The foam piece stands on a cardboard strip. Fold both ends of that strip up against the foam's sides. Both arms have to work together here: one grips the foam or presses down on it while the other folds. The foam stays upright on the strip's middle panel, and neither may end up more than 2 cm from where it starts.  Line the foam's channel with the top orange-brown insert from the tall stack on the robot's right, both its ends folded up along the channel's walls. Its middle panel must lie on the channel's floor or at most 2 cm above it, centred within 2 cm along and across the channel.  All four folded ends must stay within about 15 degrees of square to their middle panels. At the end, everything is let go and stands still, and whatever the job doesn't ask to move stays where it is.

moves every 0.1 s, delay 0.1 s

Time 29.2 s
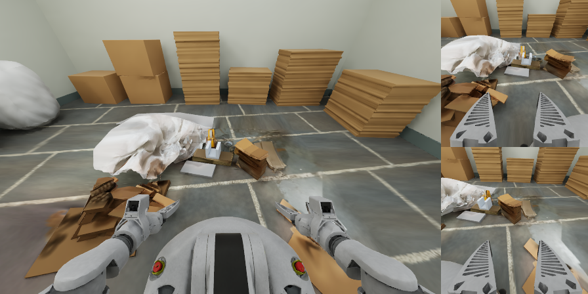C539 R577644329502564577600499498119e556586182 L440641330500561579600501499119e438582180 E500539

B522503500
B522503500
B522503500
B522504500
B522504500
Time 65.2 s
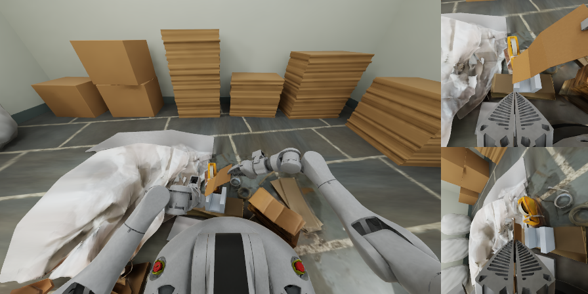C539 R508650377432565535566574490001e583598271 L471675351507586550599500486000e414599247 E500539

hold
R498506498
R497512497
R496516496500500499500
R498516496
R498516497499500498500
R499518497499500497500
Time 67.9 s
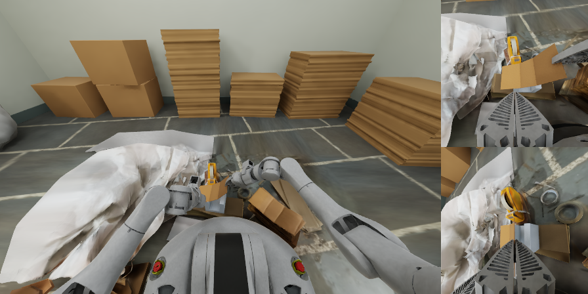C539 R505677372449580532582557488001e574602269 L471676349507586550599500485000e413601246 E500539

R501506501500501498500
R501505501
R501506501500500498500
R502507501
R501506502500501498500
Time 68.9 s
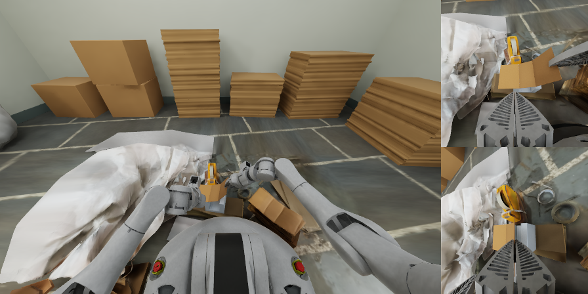C539 R505681372454583531585552487001e571602270 L471676349507586550599500485000e413601246 E500539

R501504502
R501503502
R501502501
R501502501
R501502501
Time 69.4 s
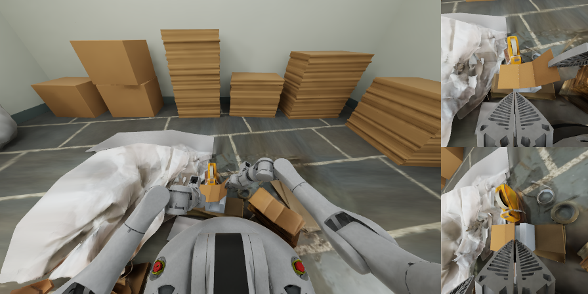C539 R505682372454583531585551488001e571601271 L471676349507586550599500485000e413601246 E500539

R501502501
hold
hold
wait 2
R500502500500500499500
R499503500500500498500
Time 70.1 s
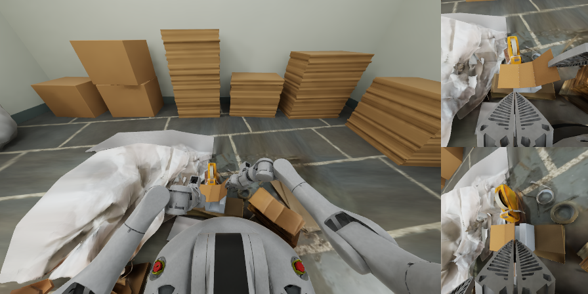C539 R505683372455584531585551487001e571602271 L471676349507586550599500485000e413601246 E500539

R499504501
R499504501500500498500
R499502501
R499501501500501498500
R500503501
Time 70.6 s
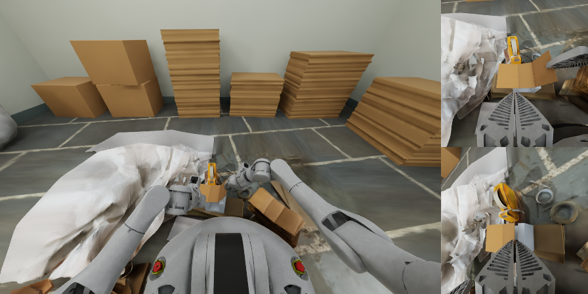C539 R505685372458585531587548487001e569602271 L471676349507586550599500485000e413601246 E500539

R498504500500500498500
R499504500
R499502501
R500502501500500498500
R499503501
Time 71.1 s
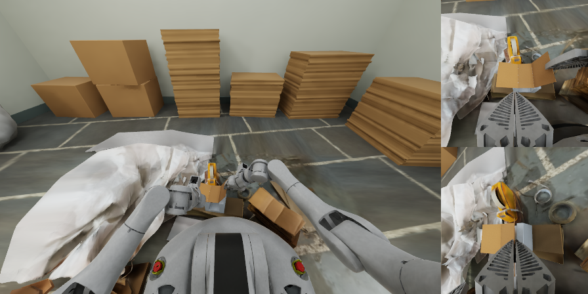C539 R504686372460586531588546487001e568602271 L471676349507586550599500485000e413601246 E500539

R498504501500500498500
R499504501499501498500
R499501501
R499501501500500499500
R499503501
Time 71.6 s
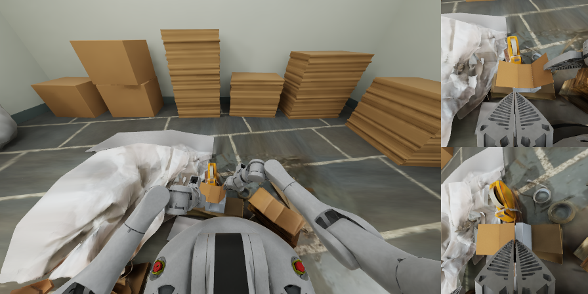C539 R503688372462587531589544486001e566601272 L471676349507586550599500485000e413601246 E500539

R499504501500500498500
R499504501
R499502501
R499502501500500498500
R498502501
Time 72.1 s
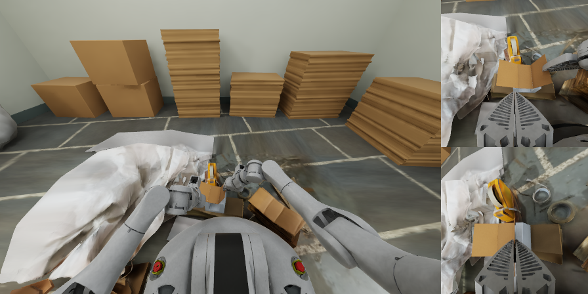C539 R503690372464588530590541486001e565601273 L471676349507586550599500485000e413601246 E500539

R498503501500500498500
R499504501
R499502501
R499502501500500499500
R499502502500500498500
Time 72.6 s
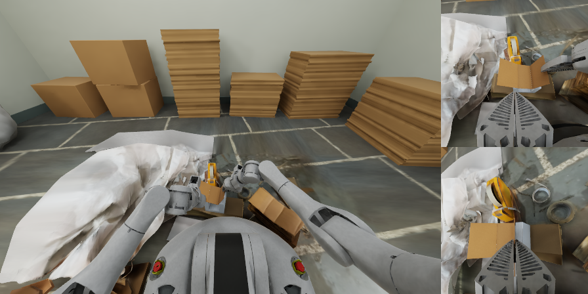C539 R502692373466589530591539486001e563601273 L471676349507586550599500485000e413601246 E500539

R498503502
R498503501500500498500
R499502501
R499502501
R500503501500501499500
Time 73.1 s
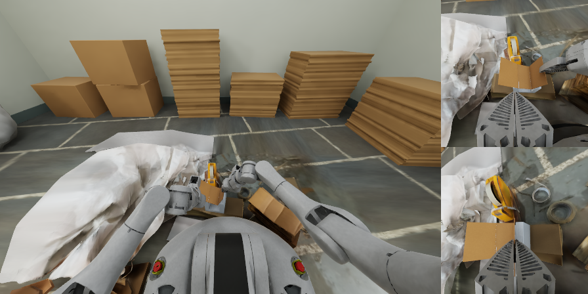C539 R501694373468590530592537486001e561600274 L471676349507586550599500485000e413601246 E500539

R498503501
R498503501499500498500
R499502501
R499502501
R499503500
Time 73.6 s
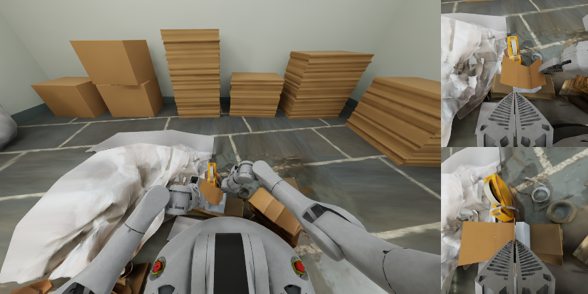C539 R501695373470591529593535485001e559600275 L471676349507586550599500485000e413601246 E500539

R499504501500500499500
R498503501
R499501501
R499502501500500499500
R499503501
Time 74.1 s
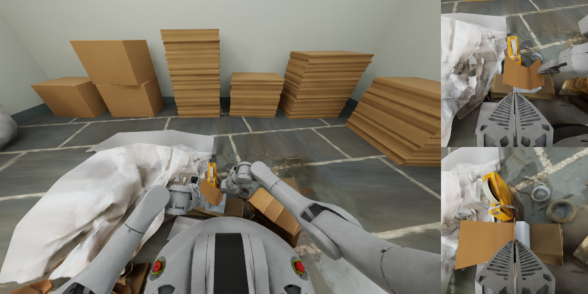C539 R500697373472591529593534485001e558599276 L471676349507586550599500485000e413601246 E500539

R498503501500500498500
R498503501
R499502501
R500502501
R499503501
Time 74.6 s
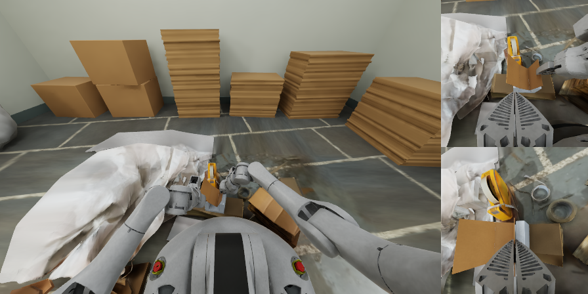C539 R499699373473592529594532485001e556599277 L471676349507586550599500485000e413601246 E500539

R498504501500500499500
R498504501
R498501502
hold
hold
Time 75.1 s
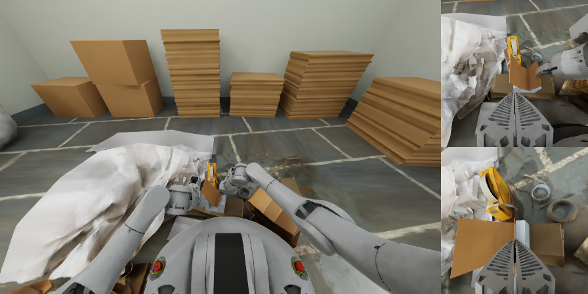C539 R499701373474592529594531485001e555598277 L471676349507586550599500485000e413601246 E500539

hold
hold
R500500500500500499520
R500500500500500499520
R500500500500500500515
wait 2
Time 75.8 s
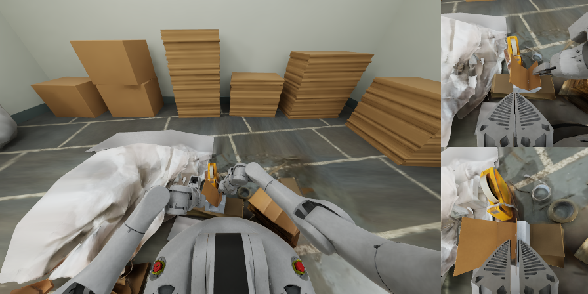C539 R498700373474592529594531485019e555598277 L471676349507586550599500485000e413601246 E500539

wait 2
R501498500
R502497499
R502492497
R502488494
R501491494
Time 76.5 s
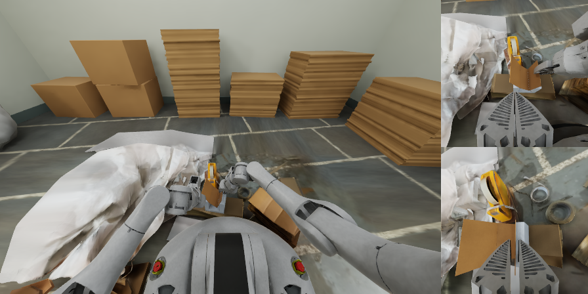C539 R500697374475592530594531485019e556599276 L471676349507586550599500485000e413601246 E500539

R502492493 L500500500499501501500
R503490492500499500500
R504488491 L501500500500502501500e495496507
R502492493 Le493495506
R504494492502498499481 L500499502500503502500
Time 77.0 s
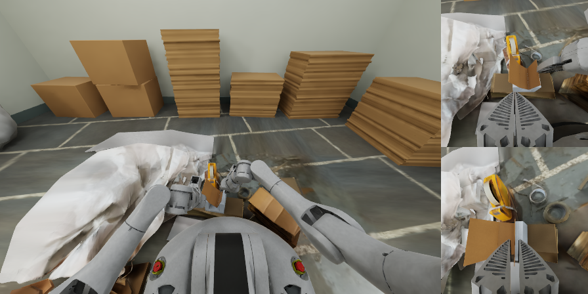C539 R502693371475592530594530486019e559601273 L471677349507586550599501484000e412600248 E500539

R506494490503496497481 L502500502500505503500
R509494488504496497500 L504501500500506504500
R509494488504496497500 L502501501500506503500
R510496487504495497500 L503502501500507503500
R511497487504495496500e508507481 L502502501500507504500
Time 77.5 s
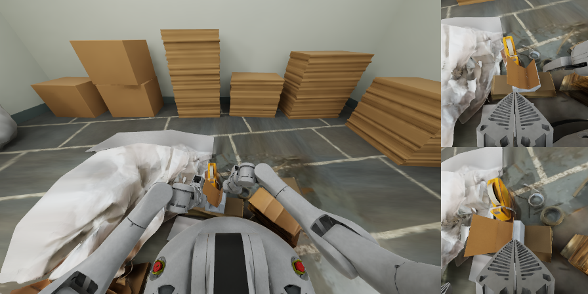C539 R506689368477591535596527493000e564604267 L472676350508587550597506476000e411598252 E500539

R511498487505495496500e508507480 L503502501500507505500
R509498485505495497500 L503501501500508505500e490489518
R508498487504495497500 L502501501500507504500e488487517
R509498487504495497500 L499500504500506504500
R509497487504495497500 L501501503500506504500
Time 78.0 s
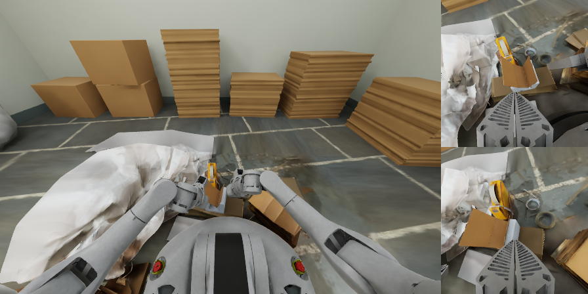C539 R511686364480589542598521503000e570606259 L474677351507587549593512465000e408595258 E500539

R510498486504494496500 L503502501500508504500
R510497486505494496500e509503480 L502502501500508504500e492487517
R509497488504495497500e507503480 L500501502500507504500e492487517
R507499485504495497500 L499500504500506504500
R509497487505495497500 L501501503500506504500
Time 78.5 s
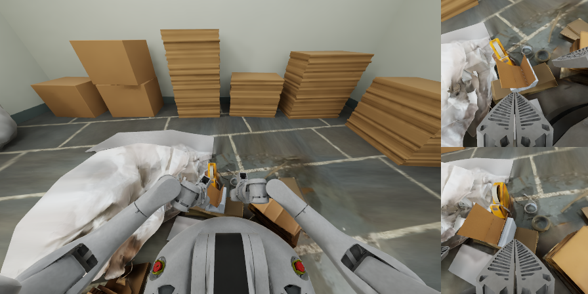C539 R516684359481586548598514513000e576607251 L476677351507587548587518454000e406591265 E500539

R510497486505495497500 L501502501500507504500
R510497487505495496500 L502502501500508504500e493484519
R508498488504496497500e508500482 L500502501500507504500e493483520
R508497489504496497500e507500482 L498499506501506504500
R509497486504495497500 L500500504500506504500
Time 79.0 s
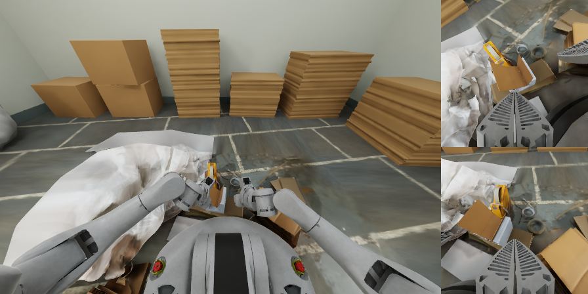C539 R521682355483582554598507521000e584606243 L478678352508588548580523444000e406586272 E500539

R509497486504495497500 L500501502500507504500
R510497487505495496500 L500502501500507504500e497484519
R508497488504495497500 L500501501500506504500e497483520
R504499492502497499500 L500498508501509506500
R501500496e498501493 L502500508501514509500
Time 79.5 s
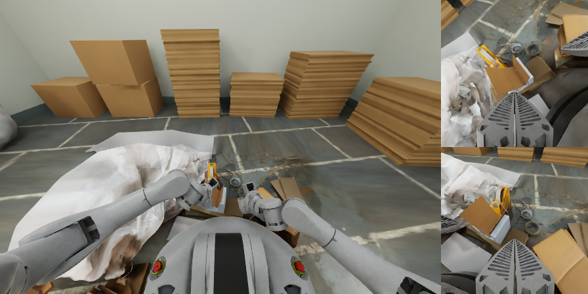C539 R526681350483579558596500528000e590604237 L481679352508588547570529434000e406580281 E500539

R499500497e494503495 L503502506500516510500
R497501496 L504501508500516509500e508473533
R497500497 L503502511501516509500e510469535
R498500498 L501499520503516509500
L501500522503514508500
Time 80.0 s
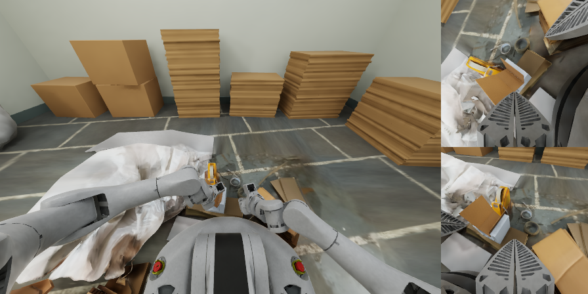C539 R525681350482579559596500528000e590605235 L484682354506589545541538417000e411571294 E500539

L503502519502513507500
L502502514501510505500e513476522
L502502514501510505500e514475521
L501502518501511506500
L501502517502510505500
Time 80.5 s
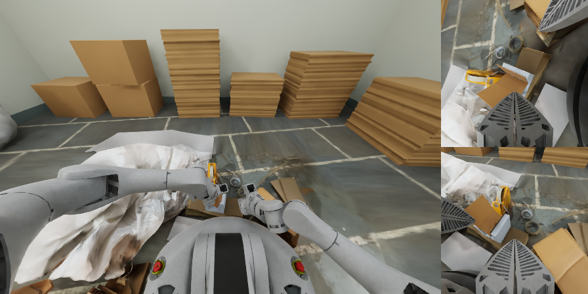C539 R525681350482579558596500528000e589605235 L486685359506589545518543412000e419561304 E500539

L502503515501510505500
L501507512501511506500
L501504513501509505500
Re495502498 L501506511500508504500
Re494502498 L500509511500507504500
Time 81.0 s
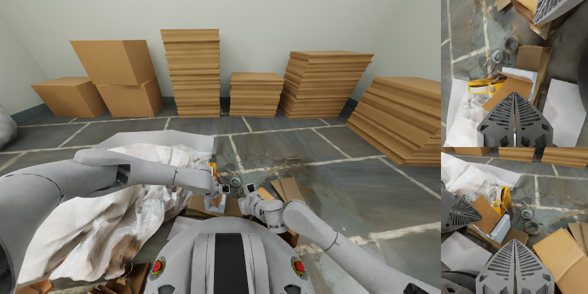C539 R526681350483579559596500528000e589605235 L488688365506589545499545411000e427556309 E500539

R499501498 L499509509501506503500
R501500501 L498511506500504502500
R501499501 L497513503e509499502
L497513504500501501500
L497509503500501501500
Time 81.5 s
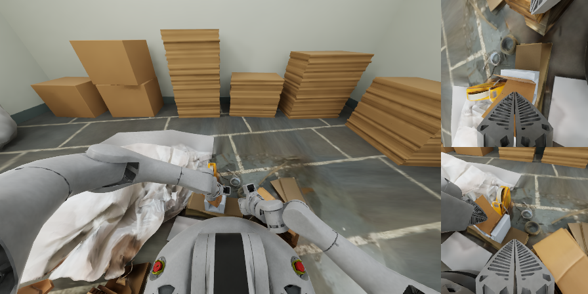C539 R525681350482579558596500528000e588605234 L489693368506589545491546411000e432556311 E500539

L495509503
L495510501
L495512500
L495511499
L494510499
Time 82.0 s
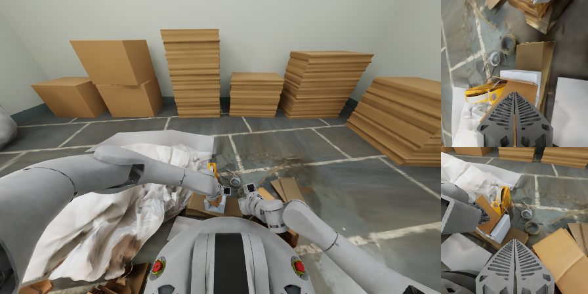C539 R525681350482579558596500528000e588605234 L490696370507589546491546412000e435557311 E500539

L494510498
L494508498
L494508498
L494508499
L494508499
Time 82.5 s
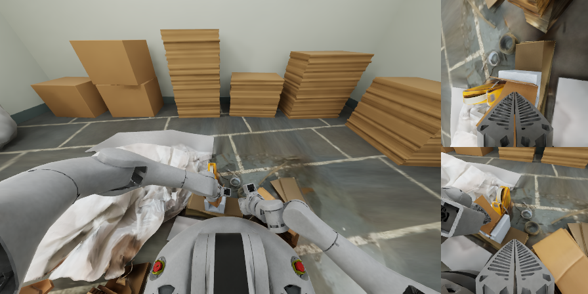C539 R525681350482579558596500528000e588605234 L490699370507589546491546412000e436559311 E500539

L494508498
L494508498
Re495502498 L494508498
Re495502498 L494508499
R498501498 L494508499
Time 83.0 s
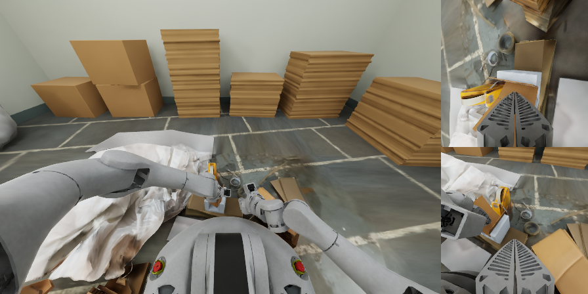C539 R525681350482579558596500528000e588605234 L490701371507589546491546412000e437560310 E500539

L494508499
L494508498
L494507498
L494505498
L494503498
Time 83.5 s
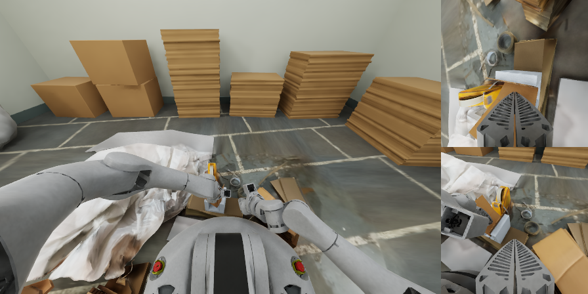C539 R525681350482579558596500528000e587605234 L490703371507589546491546412000e439562310 E500539

L494503498
L494503498
L495502499
L496501500
L498500500
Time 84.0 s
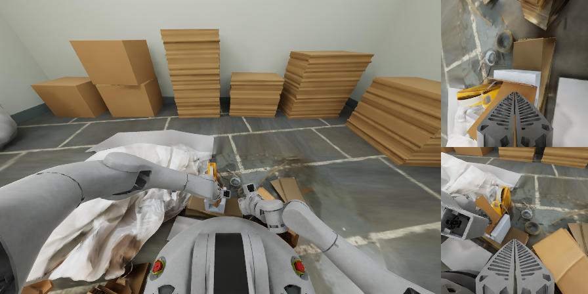C539 R525681350482579558596500529000e587606233 L489704370506589545491546412000e438562310 E500539

hold
hold
L499502500
L500504500
L501505499
L502505498
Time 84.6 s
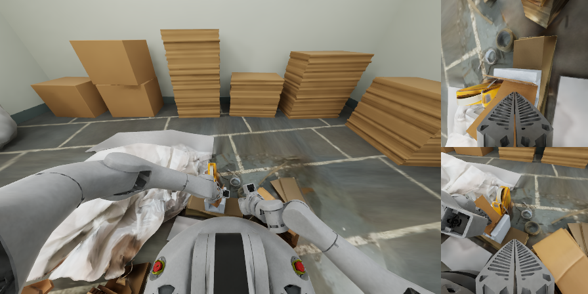C539 R525681350482579558596500528000e587606233 L489704371506589545491546412000e439562310 E500539

L502503499
L502503500
L503505499
L502505499
L502505499
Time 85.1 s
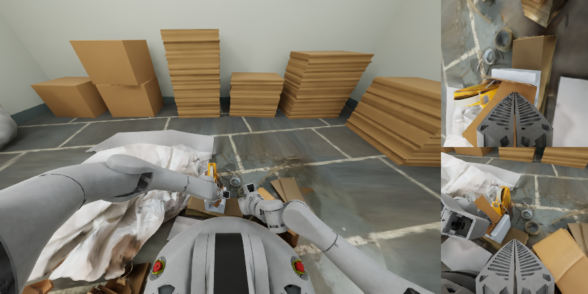C539 R525681350482579558596500528000e587606233 L489706371506589545491546411000e440563309 E500539

L502503499
L503504499
L503504499
L502505499
L502505499
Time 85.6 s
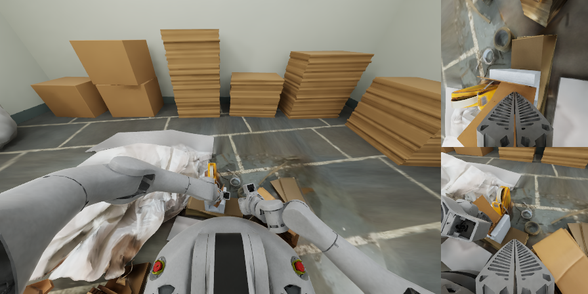C539 R525681350482579558596500528000e587606233 L489708370506589545491546411000e441565309 E500539

L502504499
L502504499
L502504499
L502505499
L503505499
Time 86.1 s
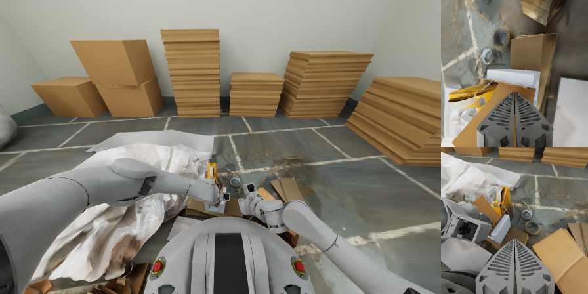C539 R525681350482579558596500528000e587606233 L489710370506589545491546411000e442566308 E500539

L503503499
L503503499
L502504500
L502505499
L502505499
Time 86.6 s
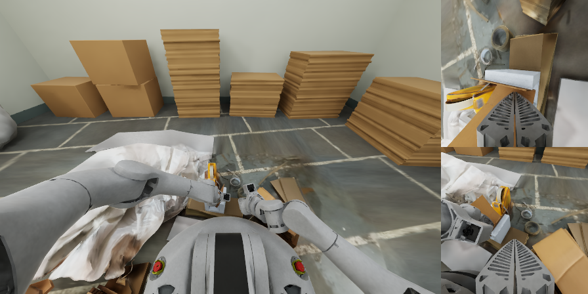C539 R525681350482579558596500528000e587606233 L489712371506589545491546411000e444567308 E500539

L502504499
L502504499
L503504499
L503505499
L502505499
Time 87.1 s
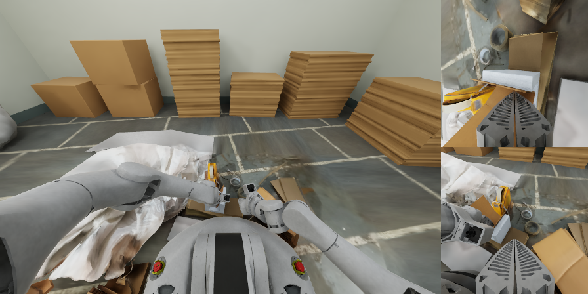C539 R525681350482579558596500528000e587606233 L490714371506589545491546411000e445569307 E500539

L502504499
L502504498
L502504498
L502505499
L502505499
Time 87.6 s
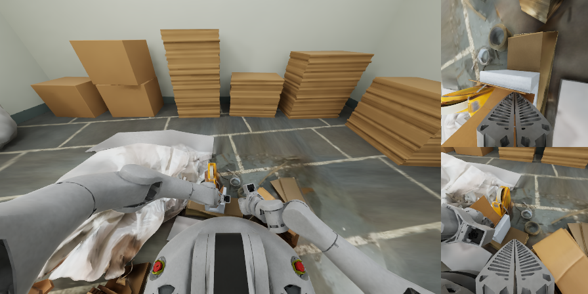C539 R525681350482579558596500528000e587606233 L490716371506589545491546411000e446570306 E500539

L502504499
L502504499
L502505499
L502505498500501500500
L503505498
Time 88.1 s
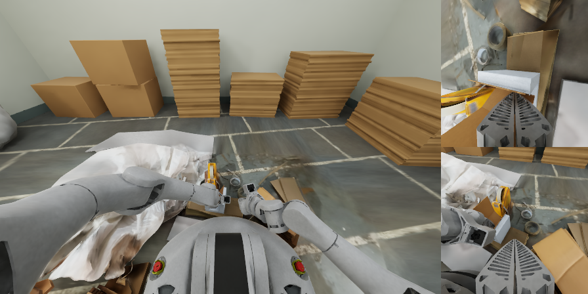C539 R525681350482579558596500528000e587606233 L490718371506589545491546412000e448571305 E500539

L502504498
L502504499
L502505499
L502505499
L502505498
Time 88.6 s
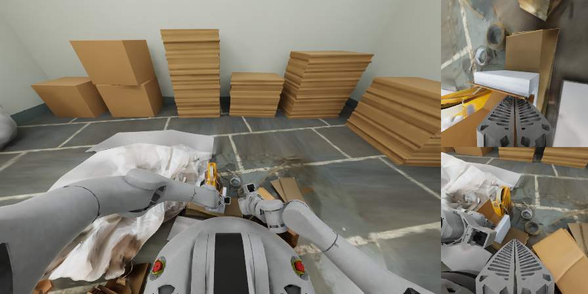C539 R525681350482579558596500528000e587606233 L490720371506589545491546412000e449572305 E500539

L502504498
L502504498
L502505498
L502506498
L502506498
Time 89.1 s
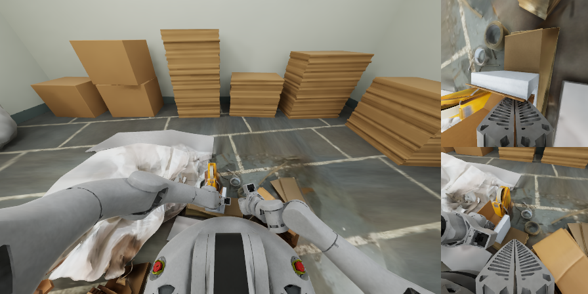C539 R525681350482579558596500528000e587606233 L491722371506589545491546412000e451574304 E500539

L501504498
L501504498
L502505498
L502505498
L502505498
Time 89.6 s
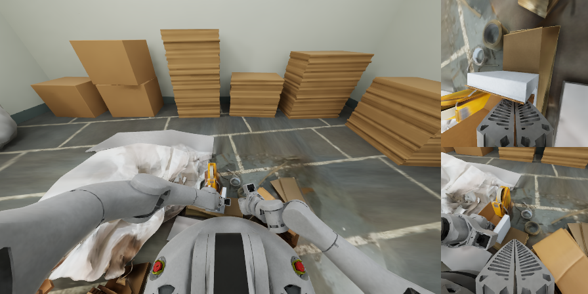C539 R525681350482579558596500528000e587606233 L491724371506589545491546412000e452575303 E500539

L501502498
L500500498
L500497499
L499495500
L498494501e490498502
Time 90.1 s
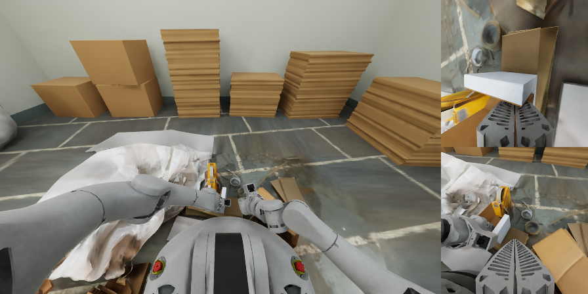C539 R525681350482579558596500528000e587606233 L491724370507589545490545411000e452575302 E500539

L498495501e490499501
L498498499
L498499498
L497497500
L496496501
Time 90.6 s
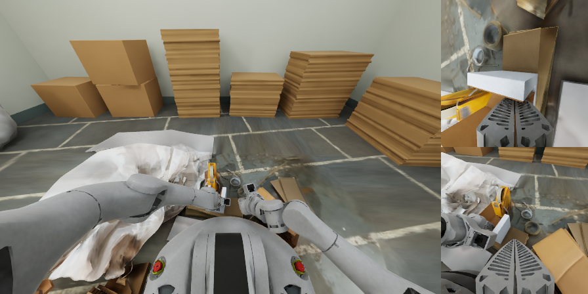C539 R525681350482579558596500528000e587606233 L490722370507589545490545411000e449575303 E500539

L496496502
L496496502
L496496502
L496496502
L495497502
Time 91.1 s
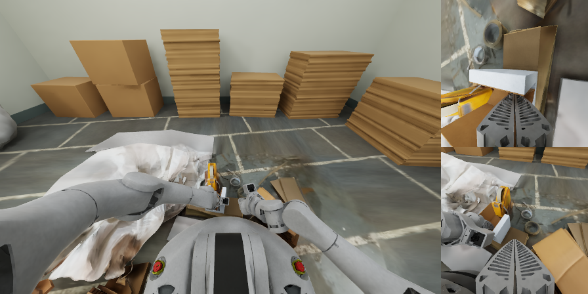C539 R525681350482579558596500528000e587606233 L488721370507589545490545411000e447574304 E500539

L496498502
L496497502
L497497502
L496497502
L495497502
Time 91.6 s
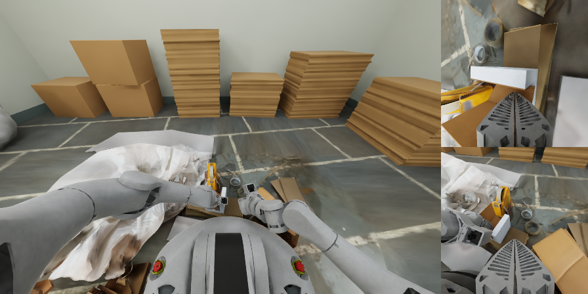C539 R525681350482579558596500528000e587606233 L487720370507589544490545411000e445573304 E500539

L496497502
L496497503
L496497503
L495498503
L496498502
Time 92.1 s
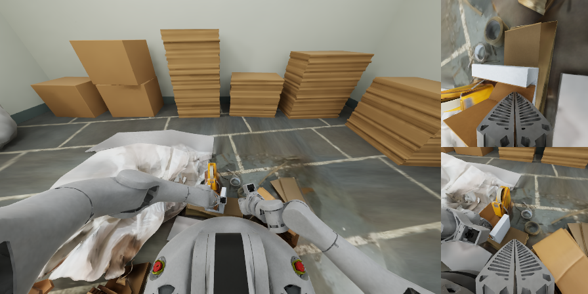C539 R525681350482579558596500528000e587606233 L485720371506589545490545411000e444572305 E500539

L498500501
L500502502
L500504502
L501504501
L501504500
